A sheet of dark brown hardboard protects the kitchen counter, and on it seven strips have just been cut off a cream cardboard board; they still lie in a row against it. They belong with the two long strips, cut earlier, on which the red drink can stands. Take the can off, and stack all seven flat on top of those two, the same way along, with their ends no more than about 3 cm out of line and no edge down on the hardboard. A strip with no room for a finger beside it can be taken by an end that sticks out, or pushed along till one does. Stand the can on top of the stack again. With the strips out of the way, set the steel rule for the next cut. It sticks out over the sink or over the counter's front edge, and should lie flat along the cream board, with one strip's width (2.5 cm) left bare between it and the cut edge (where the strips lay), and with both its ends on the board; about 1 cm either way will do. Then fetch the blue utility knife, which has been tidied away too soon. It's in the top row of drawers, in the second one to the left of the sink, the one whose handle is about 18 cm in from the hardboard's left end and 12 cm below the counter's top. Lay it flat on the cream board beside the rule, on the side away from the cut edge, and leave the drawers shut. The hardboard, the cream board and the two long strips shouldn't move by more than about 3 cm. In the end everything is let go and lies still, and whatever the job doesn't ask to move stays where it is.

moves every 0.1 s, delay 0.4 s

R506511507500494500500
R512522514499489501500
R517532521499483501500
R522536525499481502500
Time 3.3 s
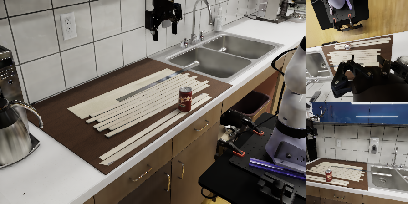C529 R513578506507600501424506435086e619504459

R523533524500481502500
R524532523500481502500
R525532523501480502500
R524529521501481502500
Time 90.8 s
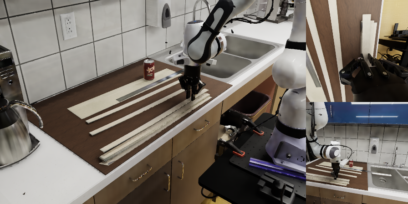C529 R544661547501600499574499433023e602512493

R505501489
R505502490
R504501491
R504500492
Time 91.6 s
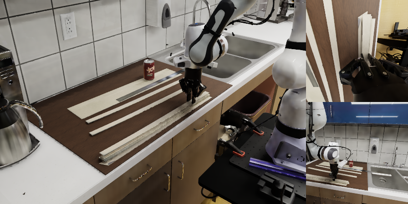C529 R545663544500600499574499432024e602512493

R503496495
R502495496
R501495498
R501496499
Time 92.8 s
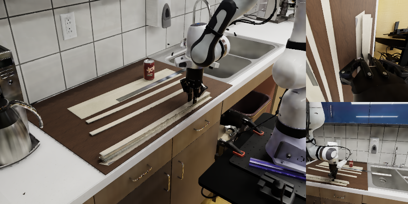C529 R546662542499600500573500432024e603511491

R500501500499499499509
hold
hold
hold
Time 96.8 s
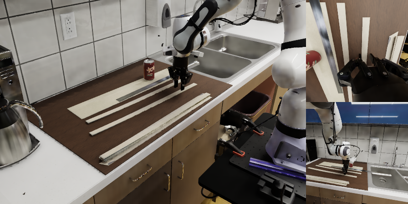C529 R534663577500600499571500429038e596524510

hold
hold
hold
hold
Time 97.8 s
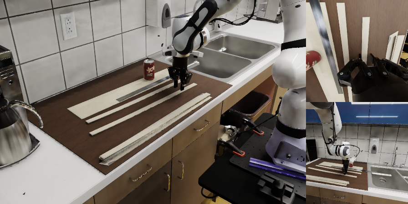C529 R533663576501600500570499429038e596524510

R497509502
R497507502
R497504502
R497502502
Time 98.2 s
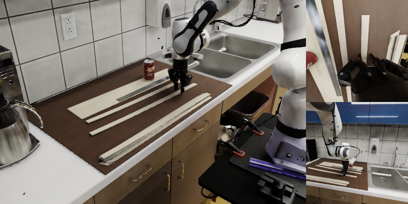C529 R534666576501600499570498429038e595525511

R497501502
R497501502
R498501502
R498501501
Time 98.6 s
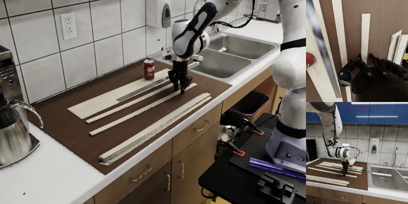C529 R534668575501600499570498429038e595526512

hold
hold
hold
hold
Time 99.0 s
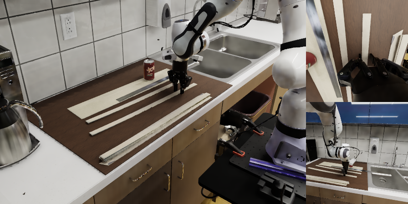C529 R533668576501600499570499429038e595526512

hold
R501500500500500500462
R501500500500500500462
R501500499500500499464
R502501498500500499474
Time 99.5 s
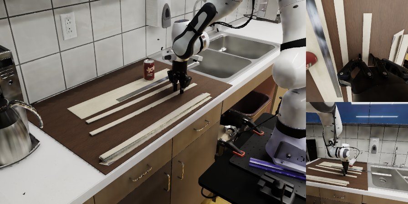C529 R533668576500600500570500429038e595526512

R502488498499500499476
R502475498499500500476
R507472485499500500476
R512470470
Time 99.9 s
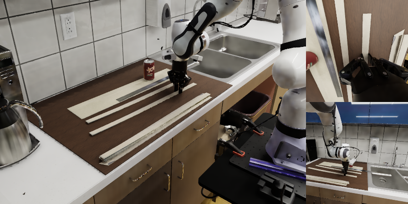C529 R533667576500600500570500429024e595526512

R516473460498499500490
R520479450497499500490
R521483446
R522486446498499501490
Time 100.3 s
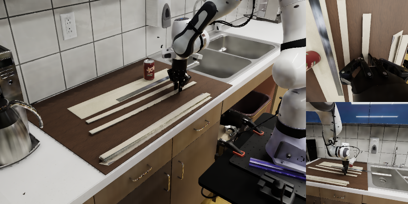C529 R533664576500600502570501429024e596524510

R522488446
R522489449499499502490
R520489455
R517489464
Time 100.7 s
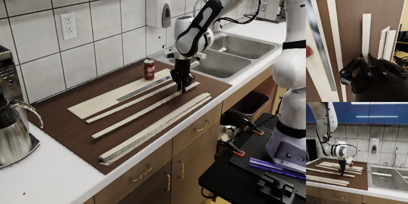C529 R536662565501600500572499431024e598519504

R515490471
R513491476500500501490
R512493479
R510493481
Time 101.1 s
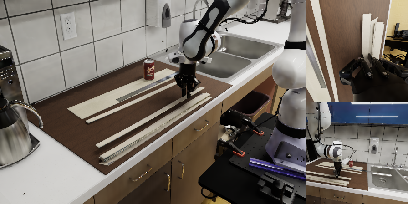C529 R541662552501600499573499432024e600514497

R507496485
R506498487
R504497490
R503499492
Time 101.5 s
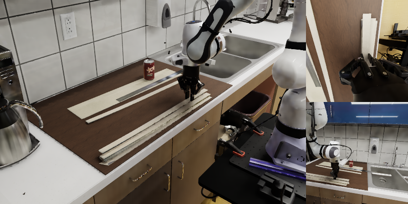C529 R544662546501600499574498433024e602512493

R502501494
R501501495
R501500496
R501499496
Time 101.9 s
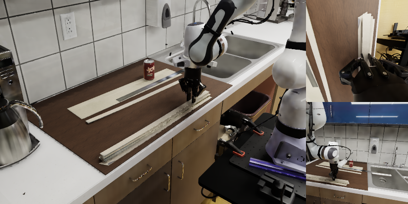C529 R545662544501600499574499433024e602512492

R501499497
R501498497
R501498497
R501498497
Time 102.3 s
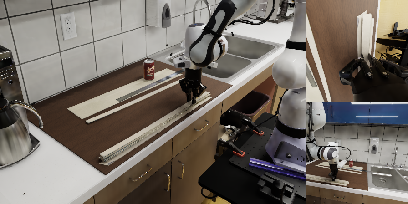C529 R545663543501600499573499432024e602512492

R501498498
R501498498
R501497499
R501497500
R501497500
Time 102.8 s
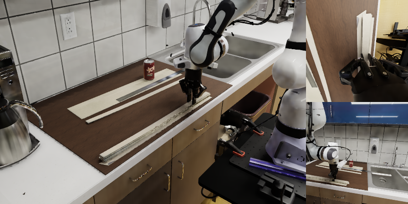C529 R545663543501600499574499432024e602512492

R501498500
hold
hold
hold
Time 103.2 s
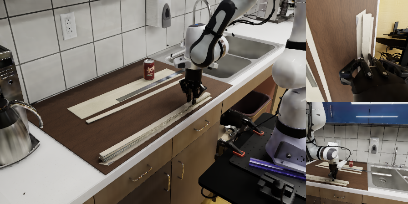C529 R545663543500600499573499432024e602512492

hold
hold
R500500500500499500514
R500500500500499500514
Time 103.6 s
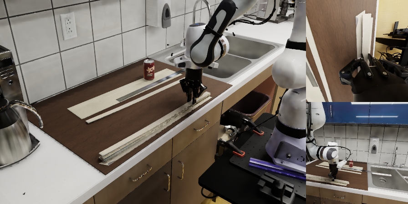C529 R545663543500600499573499431024e603512492

R500500500500499500514
R500500500500499500509
hold
hold
hold
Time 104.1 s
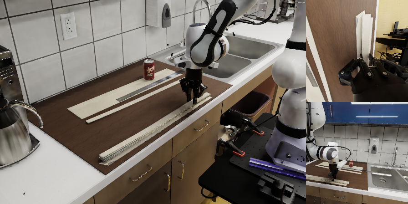C529 R545663543500600499573499432033e603511492

hold
hold
hold
hold
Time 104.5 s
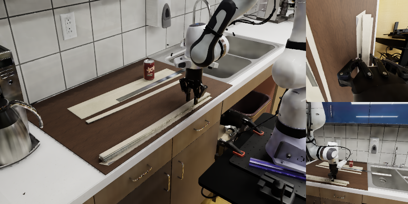C529 R545663543500600499573499432038e603511491

R498489505
R496477511
R491479524
R487484536500501499500
R484492544
R488500535
R488508538498501498500
R487512542497501497500
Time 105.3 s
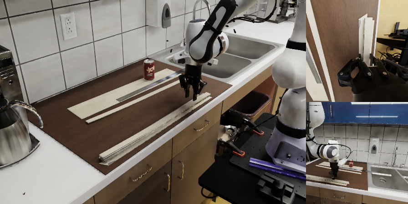C529 R544658546499600501573501432038e603511490

R485513549498500497500
R488512541498500497500
R488513543498500497500
R488513546499500496500
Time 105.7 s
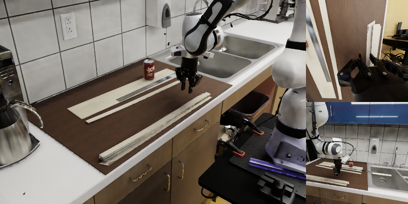C529 R540655555497600501572503431038e603512493

R486513552499500496500
R489512542499500496500
R488514543499500496500
R488514545499500496500
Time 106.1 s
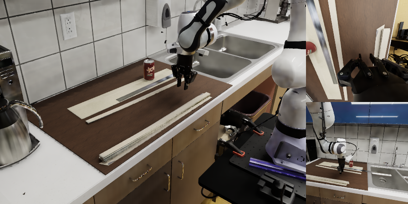C529 R536655566497600500571502430038e601516500

R488514548499500496500
R490514543500500496500
R492517538500500496500
R493519533500499496500
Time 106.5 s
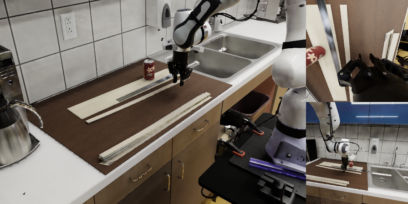C529 R531656577497600500571502429038e598521507

R495519529500499496500
R496518527500499496500
R498517524500500495500
R499516521500500495500
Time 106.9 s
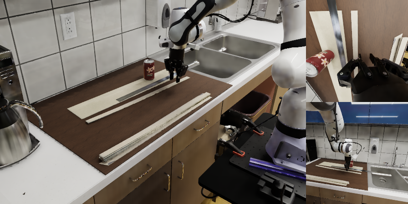C529 R528657586497600500570502429038e596526512

R500515519500500495500
R500515518500499495500
R500515518500499495500
R501514517500499495500
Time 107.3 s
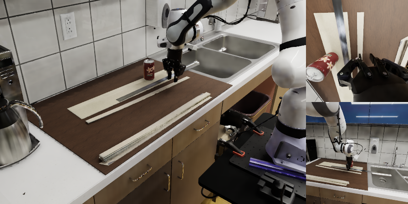C529 R526659591496600500570503428038e595530516

R502514514500499495500
R503513512500499495500
R504512510501499495500
R504511509501499495500
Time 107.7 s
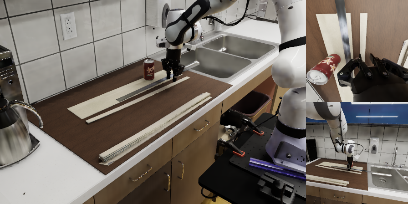C529 R525660594496600499570502428038e594532518

R504511508501499495500
R504511508501500495500
R503510507500500496500
R502507505
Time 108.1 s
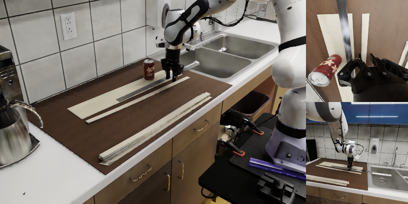C529 R524660595496600499570502428038e593534519

R500504503
hold
hold
R500497499
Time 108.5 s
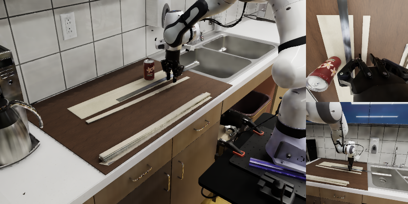C529 R525662597500600500571500430038e592535520

R501498499
R501498498
R502499498
R502499498
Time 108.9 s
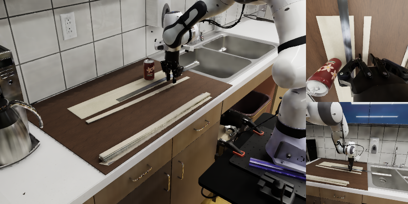C529 R525663598501600499570499429038e591537521

R502499498
R502499498
R502499498
R502499498
R502499498
R502499498
R502499498
R501498498
R501498499
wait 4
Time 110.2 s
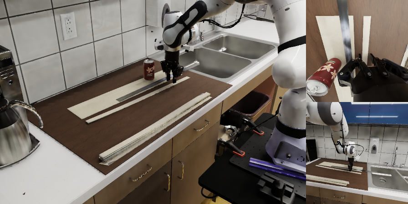C529 R525663597501600499570499429038e591536521

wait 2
R499505500
R499508499
R499510499
R499512500501501501500
R498511502
R497512504
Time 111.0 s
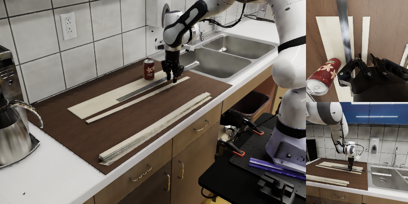C529 R526663597501600499570499429038e592536520

R496513505
R496512506
R495511506
R495509506
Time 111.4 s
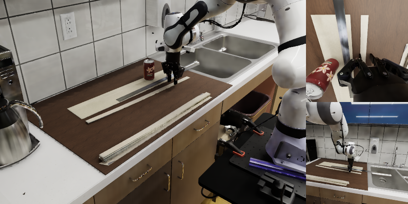C529 R527665595502600498570498429038e592536520

R495508506
R496507506
R497505505
R498502504
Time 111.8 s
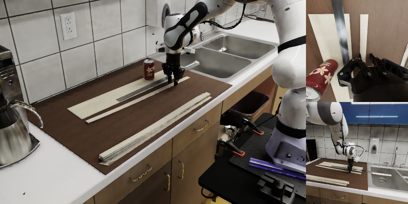C529 R527666595501600498570498428038e592536521

R498500503
R498500503
R498500502
R498500501
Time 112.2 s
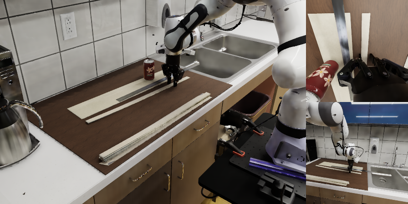C529 R526668596500600500570500428038e591537521

hold
hold
hold
hold
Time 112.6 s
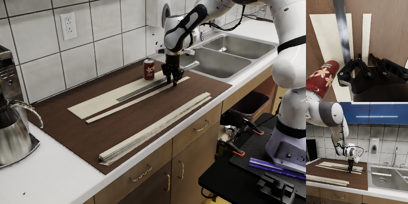C529 R526668597500600500570500428038e591538522

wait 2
R501500499499500499462
R501500499499500499462
R501500499499500500464
R502501499499500500473
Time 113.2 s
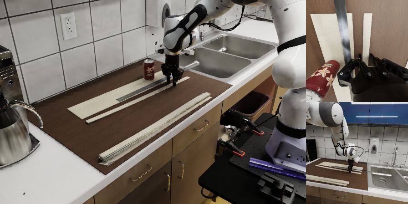C529 R525668597500600500570500428038e591538522

R502501499499500500476
R502501499499500500476
R502501499499500500476
R502501499
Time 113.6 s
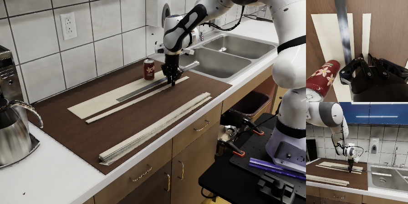C529 R525668597500600500570500428024e591538522

R502501499
R502501499
R502501499
R501501499
R501501499
R501488499
R501475499
R505471485
R507467472
R507469464
R511474454500498502490
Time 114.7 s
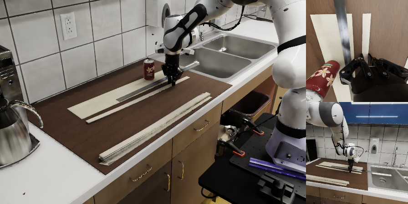C529 R526667597501600500569499428024e591538521

R514479449501498502490
R515483447502498503490
R516485446502499504490
R517486446503499504490
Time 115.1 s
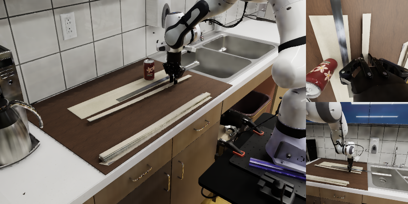C529 R529663591502600498570497429024e593533518

R517485447503500504490
R518485447503500503490
R518484447504500503490
R517484449504500503490
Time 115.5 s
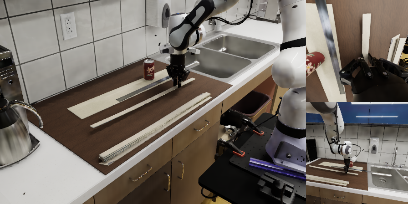C529 R532662579503600496572495430024e596526512

R518485449504500503490
R517485452504500503490
R516486457504500504490
R512486467504501504490
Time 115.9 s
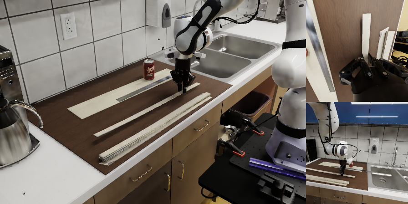C529 R537662565503600496573495432024e598520505

R511487473505501503490
R509489478505500503490
R507490481504501503490
R505491483504501503490
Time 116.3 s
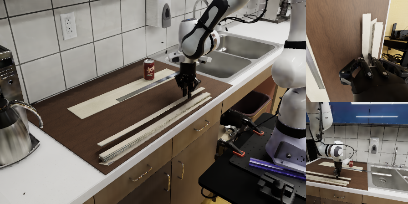C529 R542662551503600495574495433024e601515498

R503490488504501504490
R501493491504501504490
R500495493504501503490
R500495495504501503490
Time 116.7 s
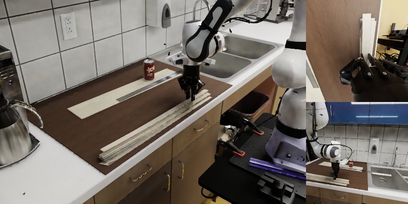C529 R544661546503600495574495433024e602513494

R499497497504501503490
R498499498504501503490
R498499498504501503490
R497499499504501503490
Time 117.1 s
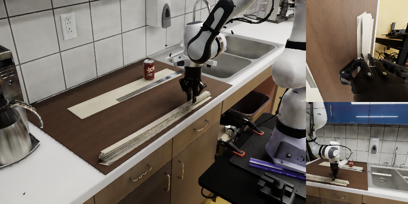C529 R545662543503600495574495433024e603512493

R498498499504501503490
R498498499504500503490
R498498499504500502490
R498498499504500502490
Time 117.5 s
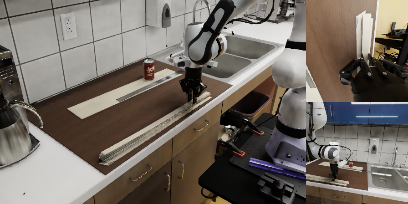C529 R546663543502600496574495433024e603512493

R499498499503500502490
R499497498
R500496499
R500496499
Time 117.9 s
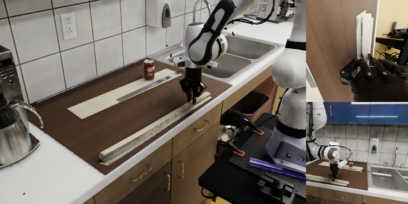C529 R545663543501600497574497432024e603512493

R500496500
R500496501
R500497501
hold
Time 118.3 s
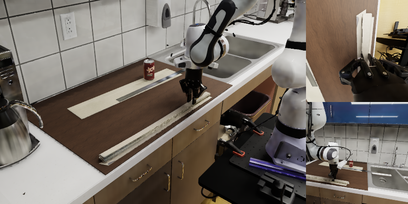C529 R545663543500600498574499432024e603512492

hold
hold
hold
R500501500500500499540
